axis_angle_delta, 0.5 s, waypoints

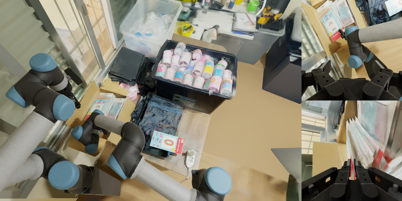R 441 369 175, 92 13 -37, -33 -25 -91, 7. L 327 352 620, 1 2 -100, -66 -75 -2, 85. Camera -81 -48 1362, 50 1 -87, 3 -100 0

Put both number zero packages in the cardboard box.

right position: -0.2 -0.1 -0.3; rotation: -0.49 0.66 -0.57 0.6; gripper: 0.0
left position: 0.0 0.0 0.0; gripper: 8.5
